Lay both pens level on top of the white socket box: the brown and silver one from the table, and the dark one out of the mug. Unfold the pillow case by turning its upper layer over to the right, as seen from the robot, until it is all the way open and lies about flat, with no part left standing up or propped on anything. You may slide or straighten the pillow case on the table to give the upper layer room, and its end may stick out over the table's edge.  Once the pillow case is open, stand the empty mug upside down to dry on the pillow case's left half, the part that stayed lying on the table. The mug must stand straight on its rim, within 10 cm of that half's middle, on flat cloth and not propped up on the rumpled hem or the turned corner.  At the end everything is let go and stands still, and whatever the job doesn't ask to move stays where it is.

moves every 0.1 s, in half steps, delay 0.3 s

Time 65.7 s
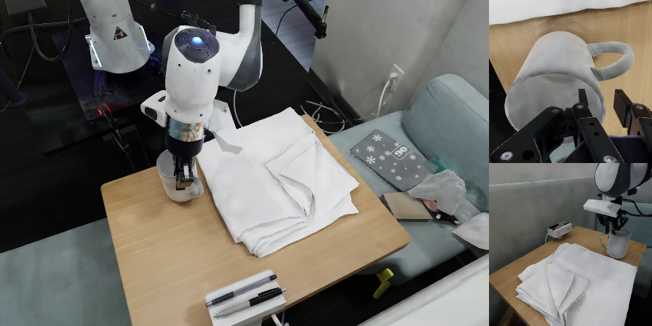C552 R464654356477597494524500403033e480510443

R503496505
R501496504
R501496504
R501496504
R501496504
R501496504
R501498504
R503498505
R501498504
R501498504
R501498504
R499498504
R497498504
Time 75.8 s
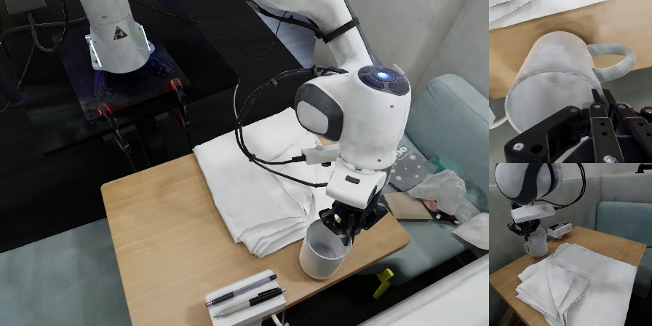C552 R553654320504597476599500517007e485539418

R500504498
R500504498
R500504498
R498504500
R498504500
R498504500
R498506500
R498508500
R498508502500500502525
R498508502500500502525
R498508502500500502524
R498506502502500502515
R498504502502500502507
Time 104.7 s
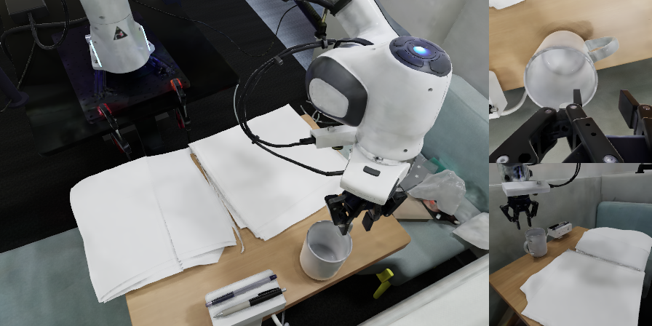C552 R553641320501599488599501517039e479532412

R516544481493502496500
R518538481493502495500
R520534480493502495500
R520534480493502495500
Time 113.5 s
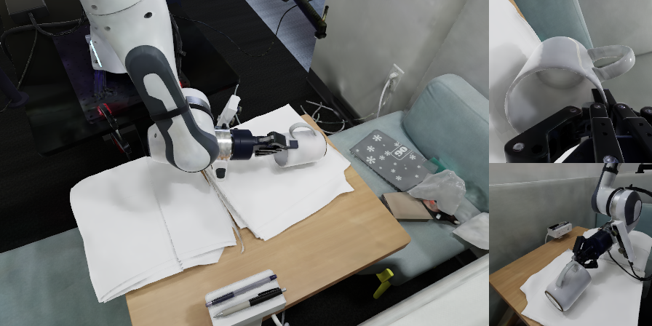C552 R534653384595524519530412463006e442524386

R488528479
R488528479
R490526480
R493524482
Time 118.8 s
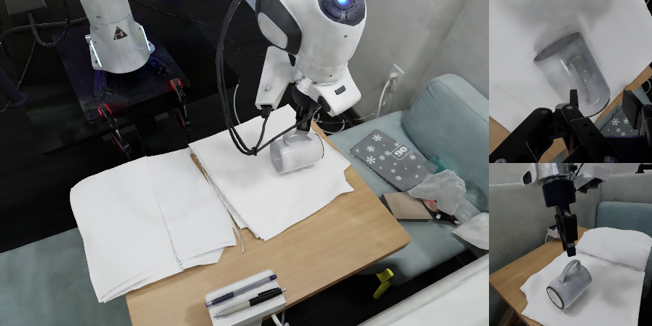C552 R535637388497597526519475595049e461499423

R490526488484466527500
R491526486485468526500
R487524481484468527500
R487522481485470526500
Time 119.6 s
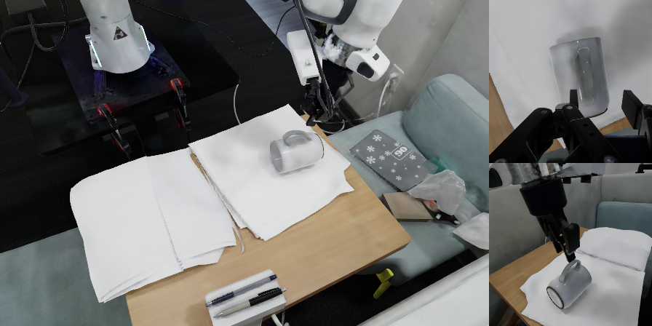C552 R539636391476597501486496599049e468501431

R482522476492488519500
R477522471495494515500
R476522469497496516500
R477522473497496514500
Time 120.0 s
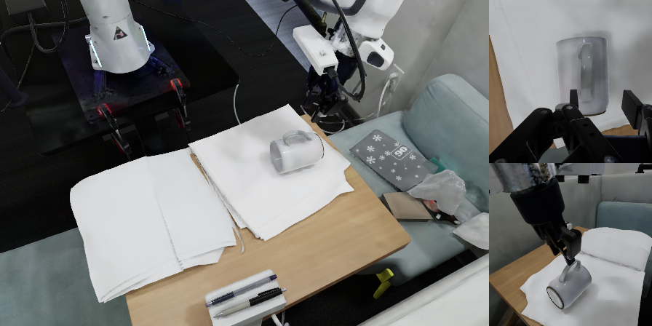C552 R541635393471595491474501597049e471502434

R478522475497496514500
R483522480500496512500
R490516488500496508500
R497508493
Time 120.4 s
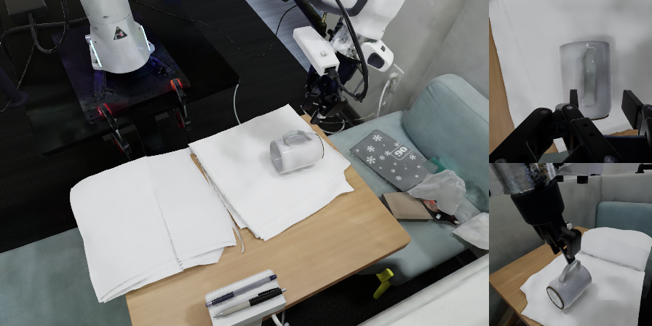C552 R540636391469594489473502596049e471503434

hold
R500494500
R498494500
R498496502
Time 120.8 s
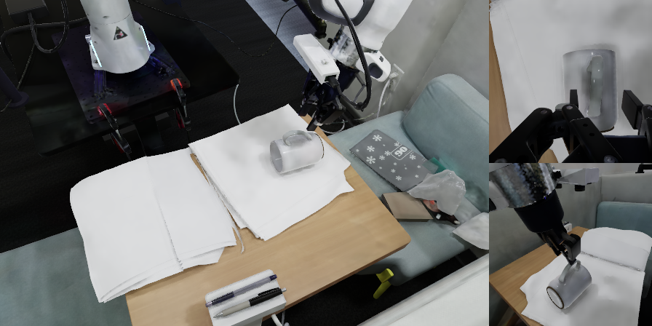C552 R538639389464593488472502596049e474505433

R496496501
R495496503
R495496503
R497496504
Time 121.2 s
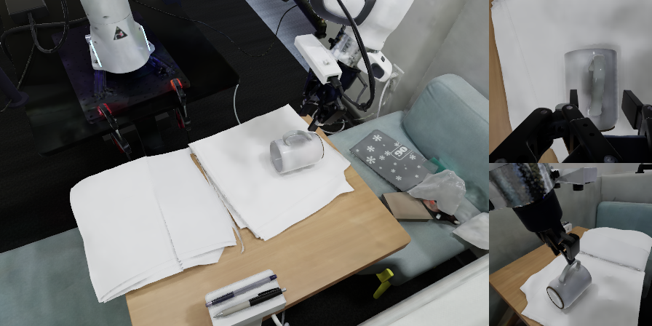C552 R538639389464593488471501596049e474506433

R497496504
R497496504
R497496504
R497498505
R495500505
R495500505
R497502504
hold
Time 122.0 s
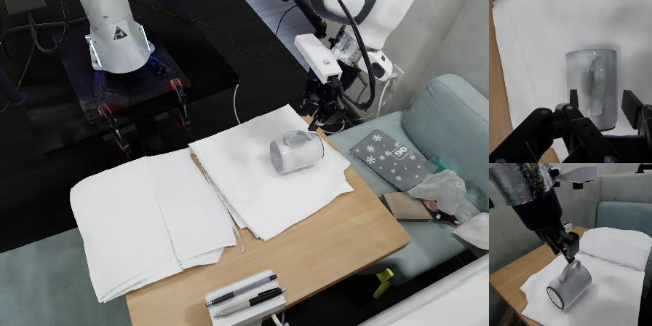C552 R538638388465593488471501596049e473505433

hold
hold
hold
hold
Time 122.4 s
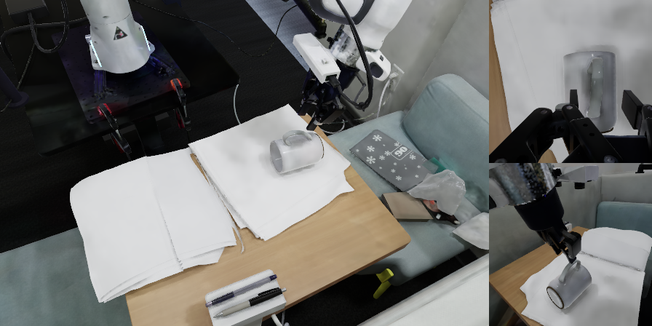C552 R538638389464593488471501596049e473505433

R498520500500500500494
R494538501502498500494
R492550500
R494554499502496498500
R499552496
R501546494502496500500
R501538494
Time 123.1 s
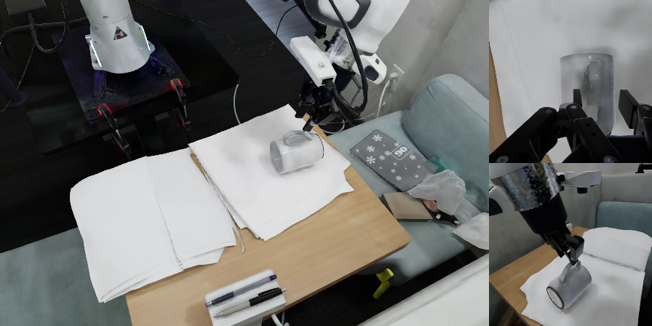C552 R536641389464593489471500596043e473505432

R503536495
R505534493
R504534493
R504534493
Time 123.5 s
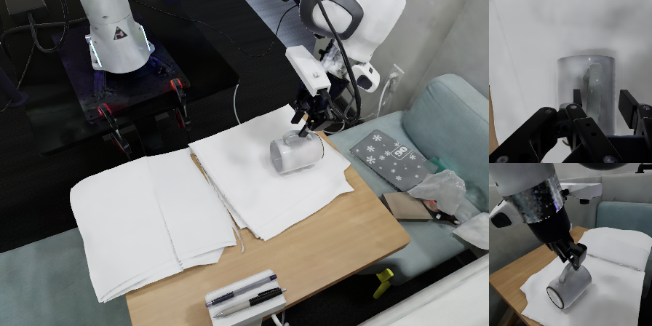C552 R534645390464593490470499595043e474507432

R504530493
R505524493
R507520493
R509516494
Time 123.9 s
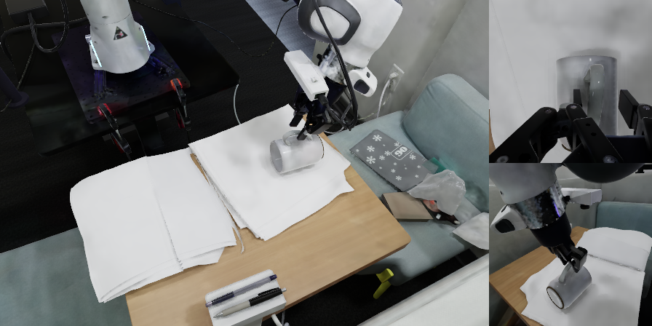C552 R534648389464593490469498595043e475508431

R509516494
R507514493
R507510493
R507506493
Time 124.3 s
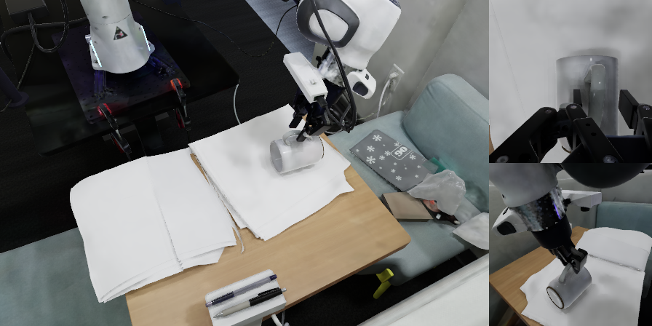C552 R534649389464593490469498595043e476509431

R505502493
R505498495
R501498496
R499498496
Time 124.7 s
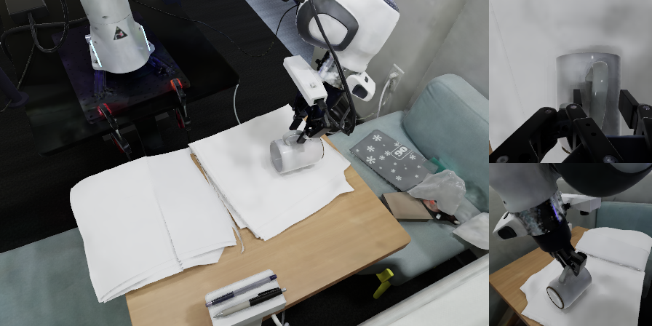C552 R534651389464593490469498595043e476510431

R496498497
hold
hold
hold
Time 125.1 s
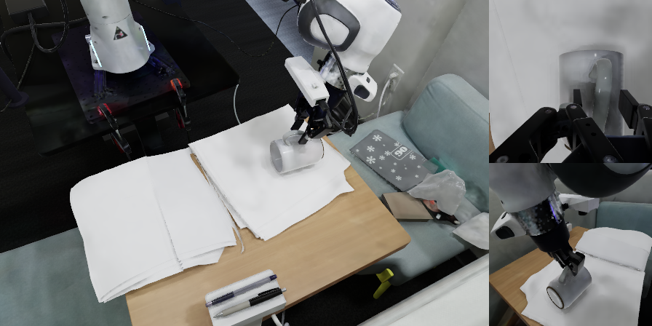C552 R535651389465593490469499595043e477510431

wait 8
R500498502500500500460
R500498502500500500460
R500498502500500500460
R500498502500500500469
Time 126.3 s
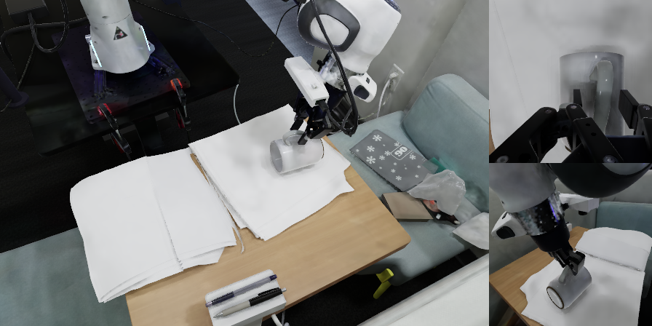C552 R534651388464593489469499595041e477510431

R500498500500500500479
R500498500500500500484
R500498500500500500485
R500498500500500500485
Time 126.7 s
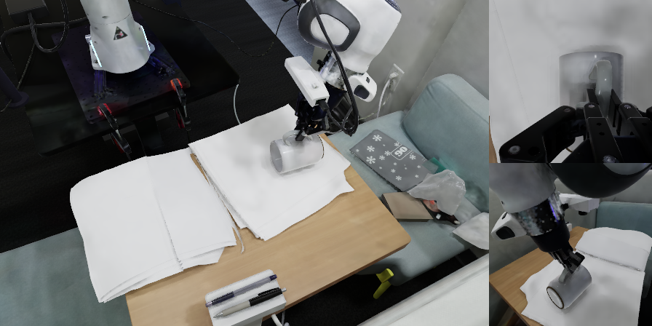C552 R534651389464593489469499595015e477510431

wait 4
R498480500507496487490
R496460501513494476490
R491454502520490461490
R485448505528490452490
R478450508531490447490
R474454509529490447490
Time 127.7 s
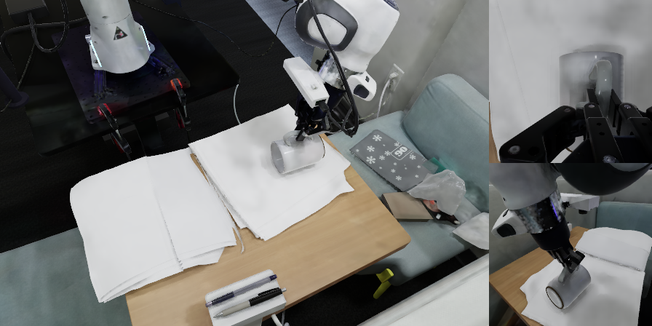C552 R535650388468594491466498594015e475508430

R474460509527488446490
R474466509525488446490
R475472505525488446490
R474476499523488445490
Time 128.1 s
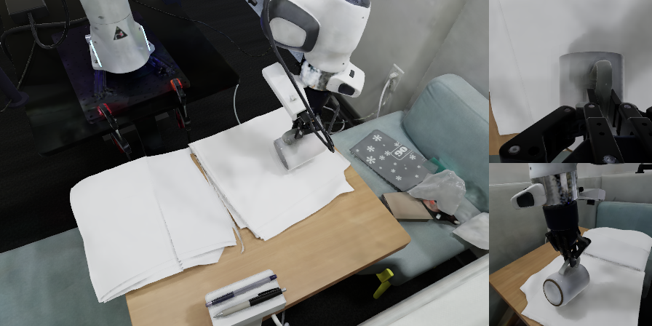C552 R533647387490599504460492591015e465501424

R473482493521490447490
R472486486519490447490
R473492480518490449490
R476502475518492451490
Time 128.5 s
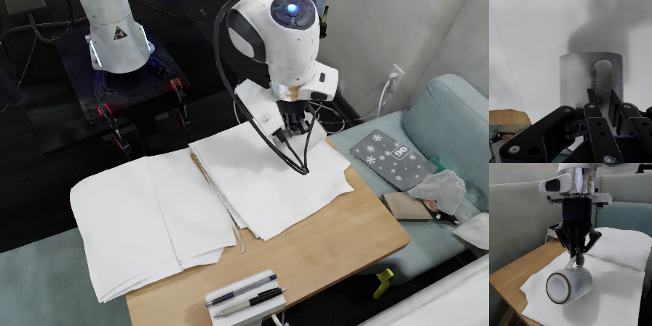C552 R529646389515597521452489587015e454498416

R479512471518492453490
R483518470519492455490
R484524468521492453490
R487526461524494452490e403588401
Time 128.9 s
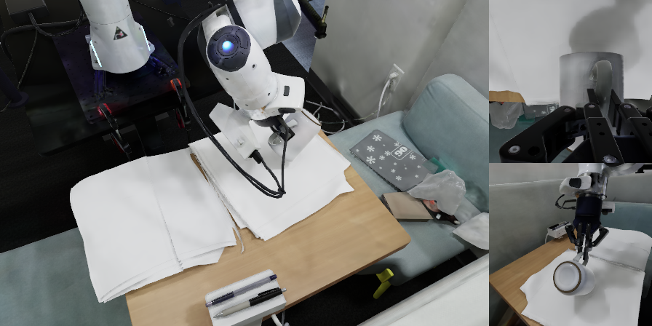C552 R523647387535588533444491582015e442499405

R489530453524494452490e404598406
R490532447521496453490
R492534447518496459490
R494534450513498466490
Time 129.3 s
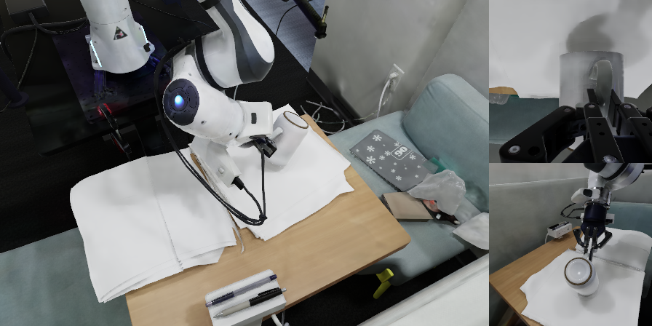C552 R516652384548576544438494578015e430508393

R500528457509500477490
R502530460503502486490
R501530464500502492490
R502528468497502493490
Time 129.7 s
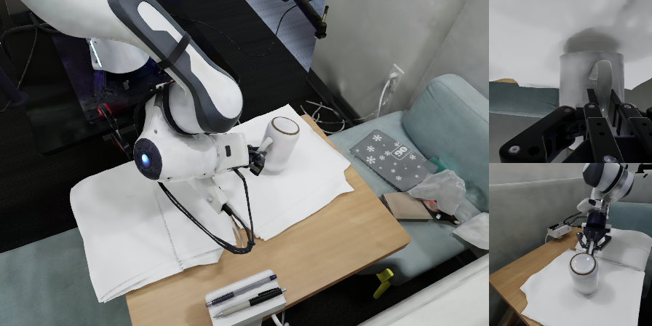C552 R511657380559561554434497575015e420519384

R502526470
R501526474
R501524474e482534486
R501524476e482534486
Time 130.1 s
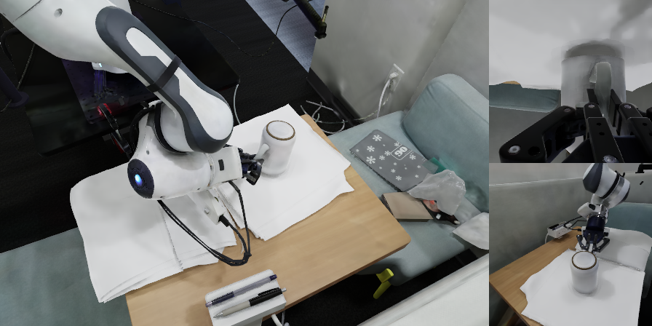C552 R510661377561558555434498575016e418525381

R500520478
R504518480
R505518483
R507514483
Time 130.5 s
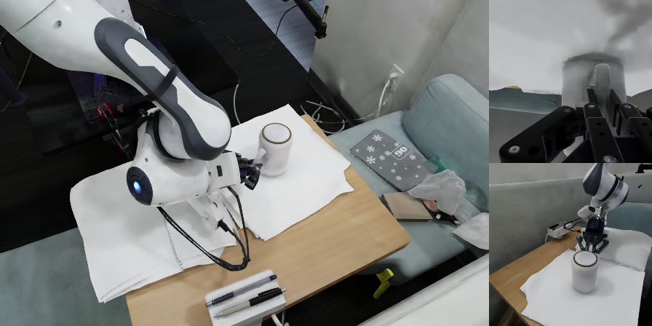C552 R509664376561557555433499574016e417528380

R507510485
R507508485
R507508487
R507508487
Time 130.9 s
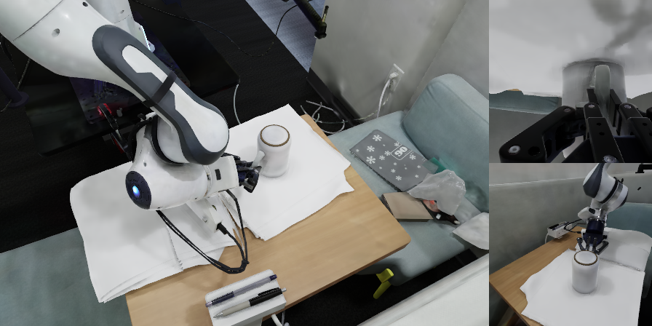C552 R509665375561557555433499575016e416530379

R507508487
R507508487
R507508487
R507508487498504500524
R507508487498504500524
R507508487498504500524
R506504489498504500516
R505500493500502500507
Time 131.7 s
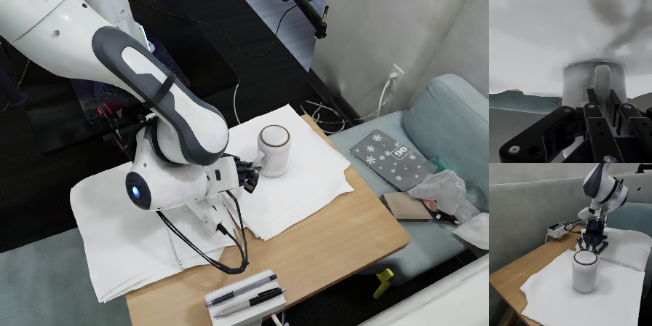C552 R509666375561557555434500575020e416530379

R503496496
R500494498
R498494500
R498496502
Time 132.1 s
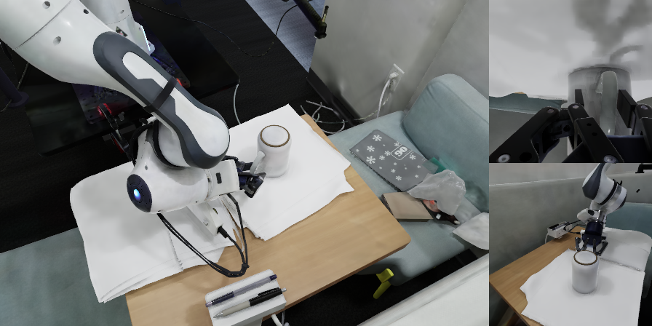C552 R510667373562557554434500576040e416532378

R498498502
R497498504
R497498504
R476474485498500502500
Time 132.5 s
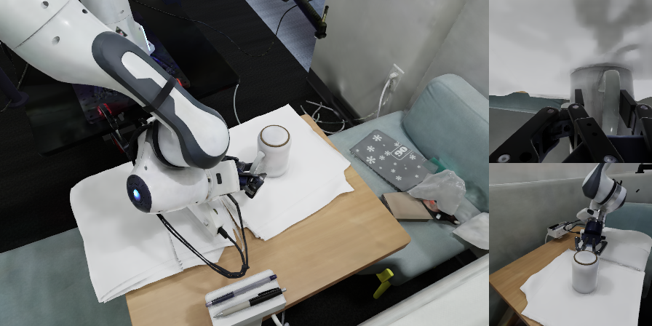C552 R510667373562557553435500576040e415532378

R454450466497500504500
R450424464489500514518
R451404470481498523518
R463396489476496530530
R471398504472494537522
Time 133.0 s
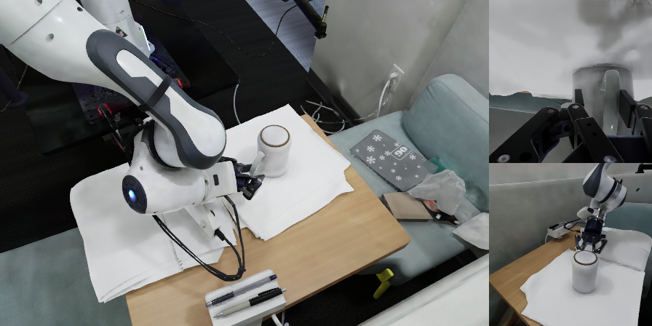C552 R508665370563558552436501577041e415529379

R473404511469496541528
R471410513467496542520
R473436513475498532512
R473460511484498521500
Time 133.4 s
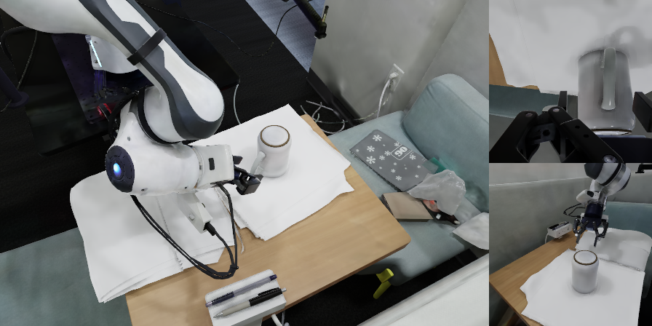C552 R505652365556569546436501577072e416515386

R472482507489500512500
R473498503495500507500
R478504500495502505500
R484502501
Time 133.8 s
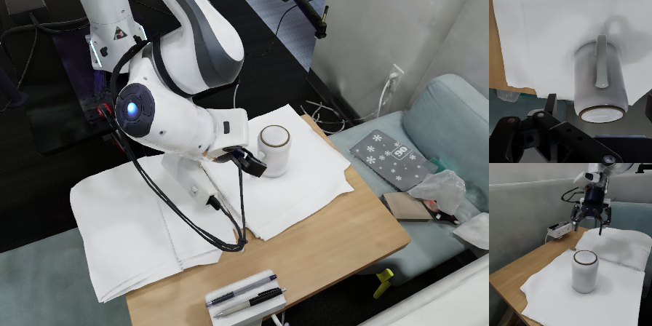C552 R505642366546580540434500575088e422502396

R490498500
R496494501
R500494500
R502494500
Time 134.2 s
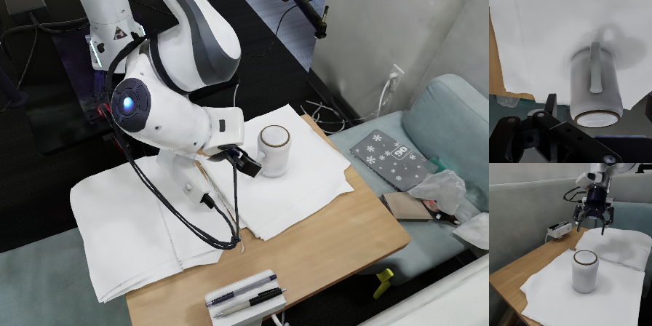C552 R502643366544581538435500576088e422500398

hold
hold
hold
hold
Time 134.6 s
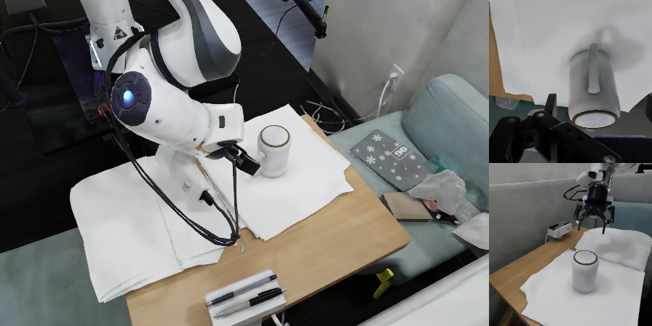C552 R501642366543582537435500576088e423499399

hold
hold
hold
hold
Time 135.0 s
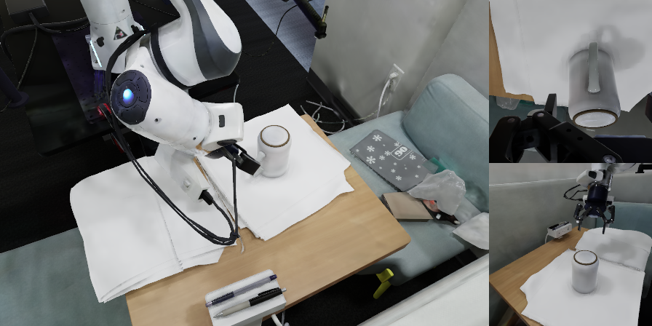C552 R501642366543582537435500576088e423499400

hold
hold
hold
hold
hold
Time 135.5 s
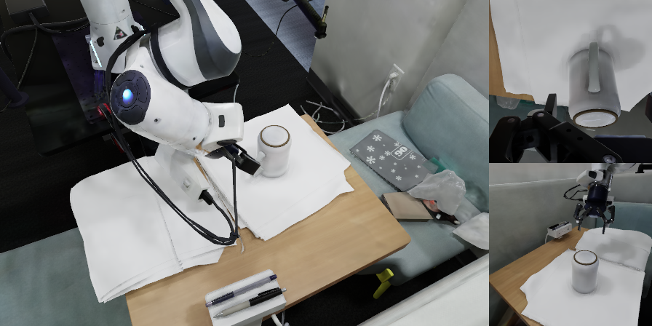C552 R501642366544582537435500576088e423499400

hold
hold
hold
hold
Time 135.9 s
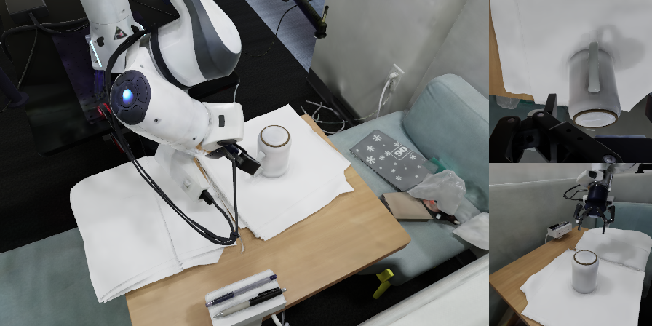C552 R501642366544582537435500576088e423499399

hold
hold
hold
hold
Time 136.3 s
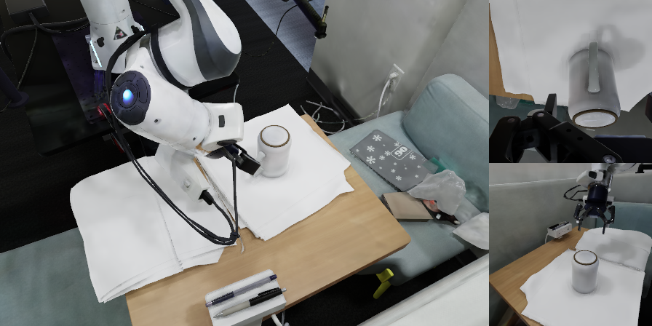C552 R501642366544582537435500576088e423499399

hold
hold
hold
hold
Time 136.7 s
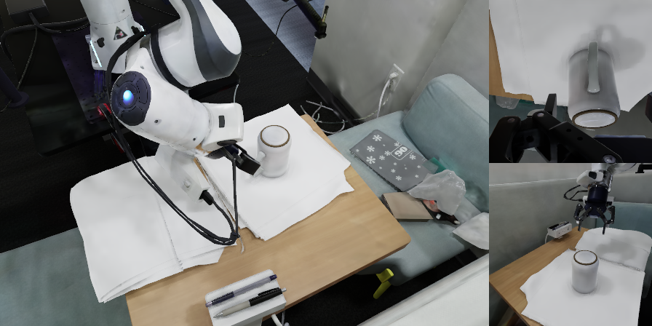C552 R501642366544582537435500576088e423499399

done
